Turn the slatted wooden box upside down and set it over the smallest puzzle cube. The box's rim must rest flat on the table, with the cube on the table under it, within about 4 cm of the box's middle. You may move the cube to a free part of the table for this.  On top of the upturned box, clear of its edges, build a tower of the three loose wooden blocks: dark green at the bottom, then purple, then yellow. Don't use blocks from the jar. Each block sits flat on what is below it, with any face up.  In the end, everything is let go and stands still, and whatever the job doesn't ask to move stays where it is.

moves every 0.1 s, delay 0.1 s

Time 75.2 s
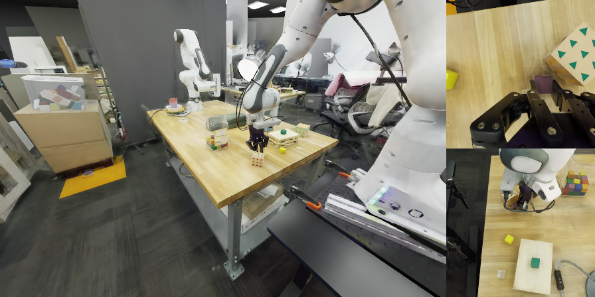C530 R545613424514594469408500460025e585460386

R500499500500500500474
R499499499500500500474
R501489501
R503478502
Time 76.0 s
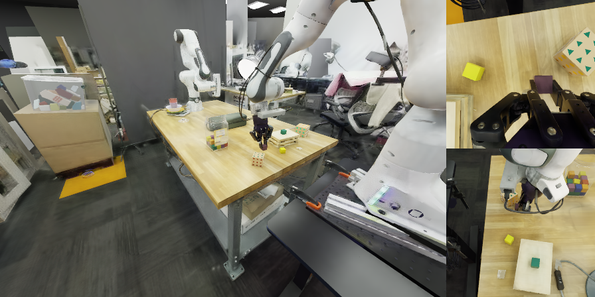C530 R552602431514594469408500460025e590454383

R520490521
R522489523
R525487524500501500490
R524488523
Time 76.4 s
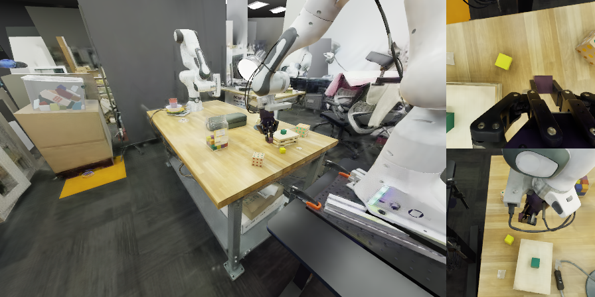C530 R562597441513594469408500461025e594453384

R523489522
R523489523
R523489524
R524490524
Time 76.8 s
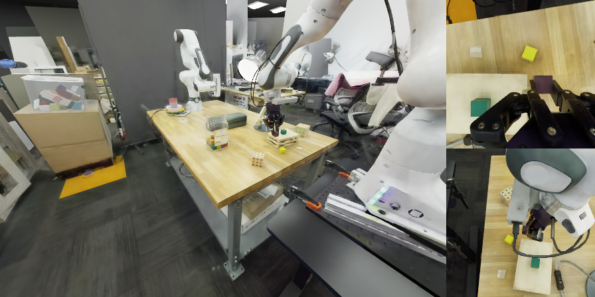C530 R573592452513594469408500461025e598453386

R523490523
R521491521
R520493520
R518495518
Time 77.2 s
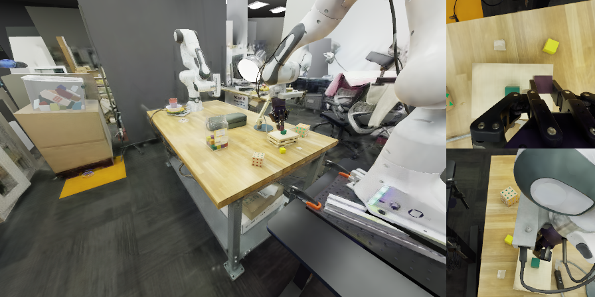C530 R582588460513594469408500461025e601454388

R515497515499501500490
R511501512
R508504510
R507506508
